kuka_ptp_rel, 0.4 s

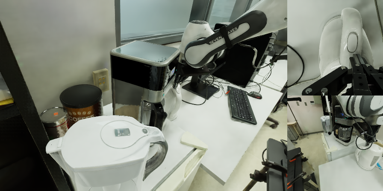R joints -10 36 -5 -97 -3 143 24, 699 -184 244, 15 -10 -98, 56 83 1, 0. Camera 430 525 650, 46 -70 -55, -80 -59 7

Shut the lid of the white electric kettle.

PTP_REL {A1 0.32, A2 -0.82, A3 -0.34, A4 -1.73, A5 -0.24, A6 1.72, A7 -0.74}
GRIP(0.3)
